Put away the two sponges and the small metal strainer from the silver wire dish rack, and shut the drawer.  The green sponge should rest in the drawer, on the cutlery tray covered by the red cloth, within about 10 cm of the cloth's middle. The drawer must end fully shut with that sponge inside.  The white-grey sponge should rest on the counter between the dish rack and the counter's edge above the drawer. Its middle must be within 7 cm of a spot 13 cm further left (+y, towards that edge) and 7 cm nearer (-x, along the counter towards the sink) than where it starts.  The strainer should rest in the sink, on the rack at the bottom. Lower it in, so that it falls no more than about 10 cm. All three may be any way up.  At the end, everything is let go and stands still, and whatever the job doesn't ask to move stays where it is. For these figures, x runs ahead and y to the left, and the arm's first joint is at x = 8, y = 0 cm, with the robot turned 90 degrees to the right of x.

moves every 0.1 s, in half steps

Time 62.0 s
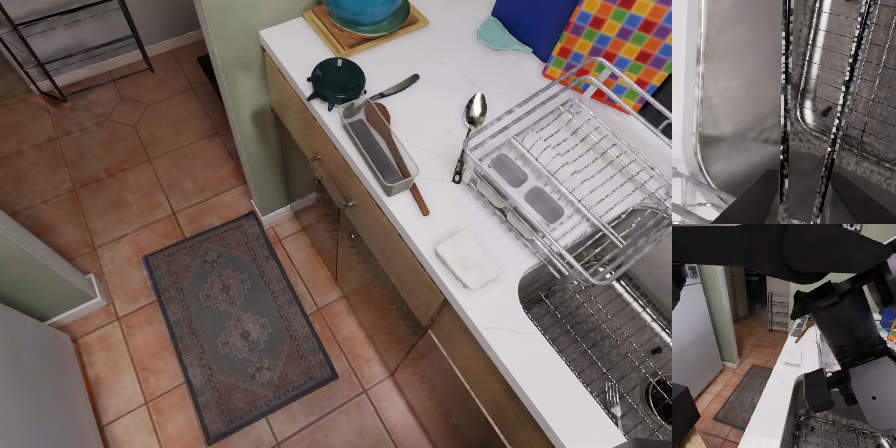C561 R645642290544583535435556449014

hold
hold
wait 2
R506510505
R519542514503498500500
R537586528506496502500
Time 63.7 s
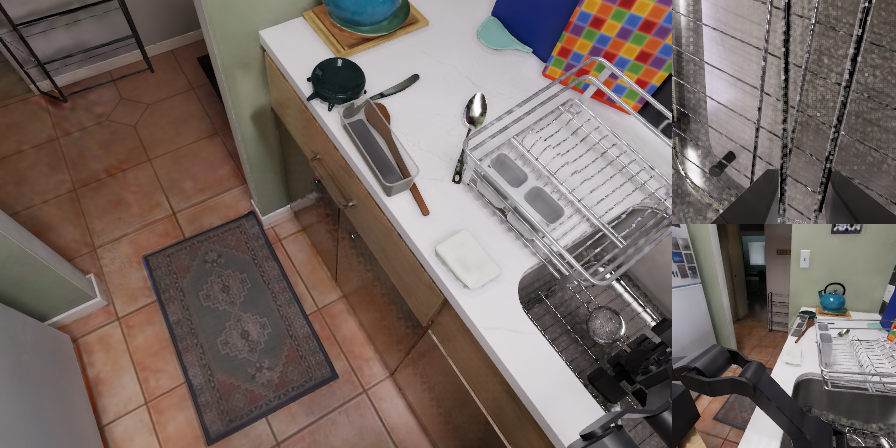C561 R653720301534580550434558452014

R499504501
hold
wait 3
R498508506500498500500
R495516514501496501500
R494520522
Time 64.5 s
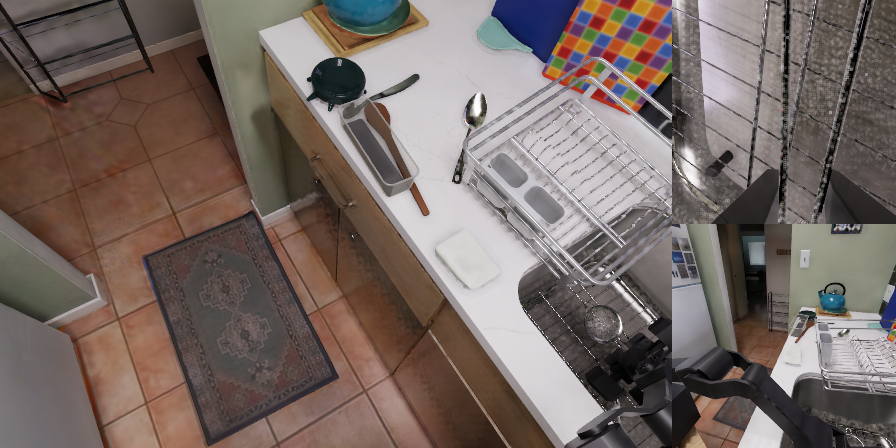C561 R653722303533579551435558451014

R493520520501496501500
R493520520501496501500
R494520519500494500500
R495522517
R494520519501496501500
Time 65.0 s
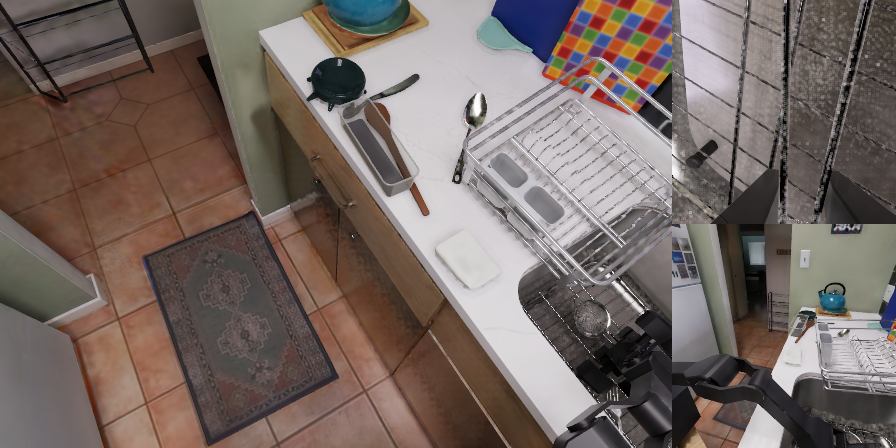C561 R651727308531579553437558449014

R495512512
R496510510
R498514511500498500500
R498514511
R498508506500498500536
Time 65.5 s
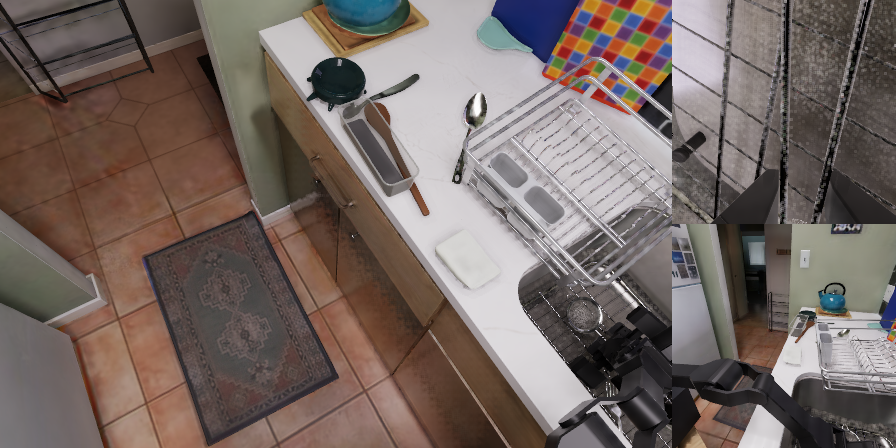C561 R650730311529579554437558448020

R497504500501498501536
R501500499500500500524
hold
hold
hold
